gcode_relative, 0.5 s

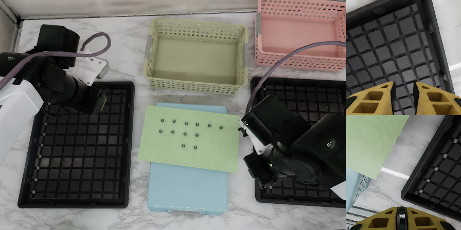R 201 -156 148, 1 1 -100, 39 -92 -1, 7. L 376 234 131, 20 -9 -98, -38 -92 1, 18. Camera 145 32 694, 32 0 -95, -3 -100 -1

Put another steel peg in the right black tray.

T1 G91 G1 X-21.2 Y-43.0 Z-20.0 A-0.2 B0.2 C-8.0 S2.8
T2 G91 G1 X-20.2 Y-60.9 Z4.1 A-0.3 B0.0 C-5.3 S17.8
